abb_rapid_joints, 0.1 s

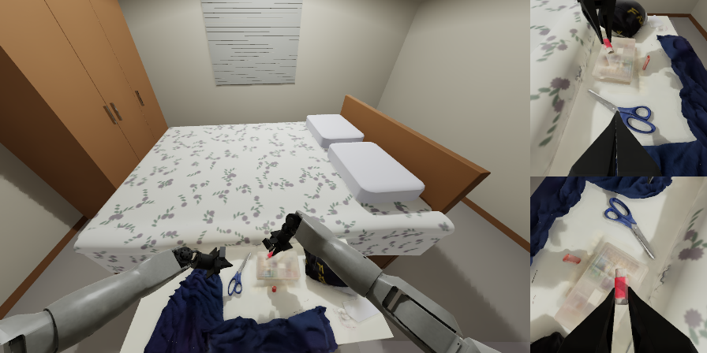R joints -31 -19 50 72 24 2 78, 528 28 100, -24 46 -86, 85 53 5, 19. L joints 30 60 -70 -87 31 -7 41, 469 218 104, 11 -78 -62, -99 -13 -1, 0. Torso joints -171. Base. Camera 157 61 879, 77 0 -64, -1 -100 0
T_ROB_R: MoveAbsJ [-30.7,-19.2,50.1,72.2,24.0,1.8,78.2], vmax, fine, tool0;
T_ROB_R: g_MoveTo 18.5;
T_ROB_L: MoveAbsJ [30.3,60.3,-70.2,-87.1,31.2,-6.8,40.6], vmax, fine, tool0;
T_ROB_L: g_MoveTo 0.0;
Set_torso [-171.5];
Set_base [0.0,0.0,0.0];

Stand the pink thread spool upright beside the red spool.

T_ROB_R: MoveAbsJ [-30.4,-21.0,55.0,79.2,32.0,-0.3,76.5], vmax, fine, tool0;
T_ROB_R: g_MoveTo 13.9;
Set_base [0.0,0.1,0.0];
